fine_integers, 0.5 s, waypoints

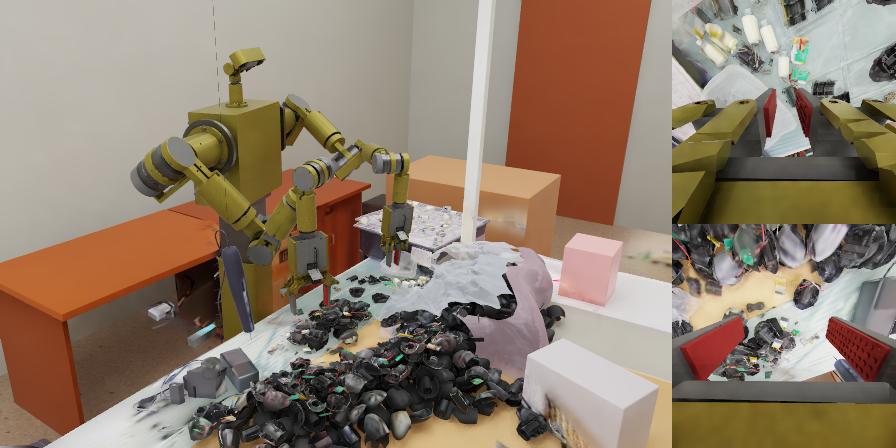R 418 -425 147, 2 1 -100, -68 -73 -2, 83. L 497 103 76, -8 7 -99, -69 -73 1, 21. Camera 941 -1679 874, -32 88 -34, 94 34 0
41836,-42531,14702,-29083,11427,-258,8300,49684,10329,7581,-28851,11453,1597,2113

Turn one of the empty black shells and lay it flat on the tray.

43061,-35169,14453,-26509,16092,-312,7170,51365,9067,6478,-29441,12433,-1898,2037
